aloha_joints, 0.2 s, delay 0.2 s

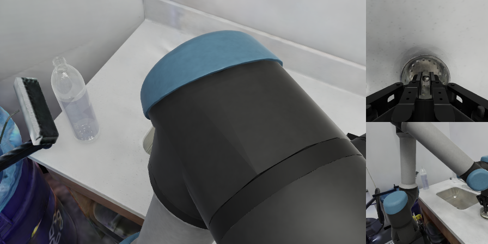R joints -220 -76 125 -139 -90 -39, 441 -190 41, 0 0 -100, 0 -100 0, 12. Camera 7 14 818, 52 23 -82, 41 -91 1
[-3.832, -1.322, 2.176, -2.422, -1.567, -0.686, 0.14]

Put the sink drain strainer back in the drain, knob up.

[-3.661, -1.454, 2.166, -2.281, -1.567, -0.516, 0.00]
